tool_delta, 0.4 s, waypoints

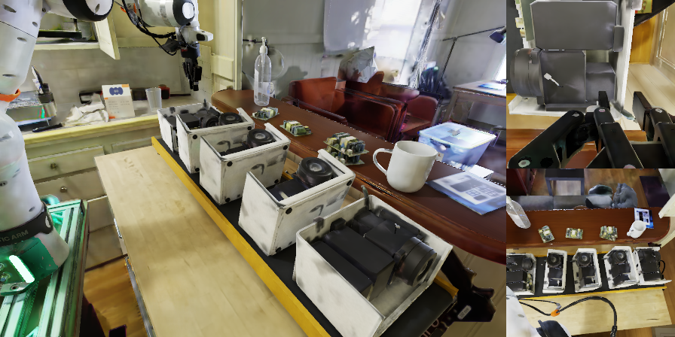R -230 255 1120, 3 100 3, -56 -1 83, 30. Camera 496, 2 49 87, 100 -3 0

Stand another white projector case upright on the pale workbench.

R534328422481503507510
